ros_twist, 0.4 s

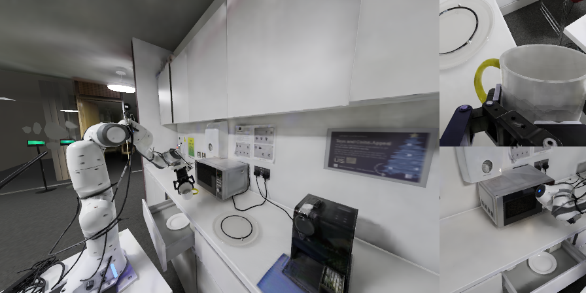R 419 -71 141, -23 -68 -69, -84 49 -21, 82. Camera -68 -763 562, 76 63 -14, 64 -77 -1

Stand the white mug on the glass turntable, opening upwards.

twist: {linear: {x: 0.030, y: -0.116, z: -0.002}, angular: {x: -0.20, y: 0.14, z: 0.14}}
gripper: {position: 0.043}
